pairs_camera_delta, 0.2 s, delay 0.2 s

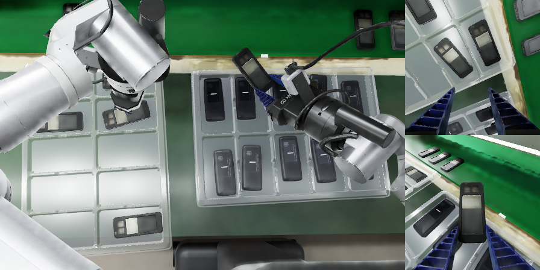R 143 -118 832, -60 -52 61, 73 -66 15, 47. L -136 -94 771, -15 10 98, 34 -93 14, 57. Camera 862, 6 -19 -98

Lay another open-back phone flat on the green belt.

R: position x=+54 y=-30 z=+12 rotation rx=-3.9 ry=+2.7 rz=+9.1 grip=-10 | L: position x=-53 y=+15 z=+9 rotation rx=+0.0 ry=-2.6 rz=-4.3 grip=-1
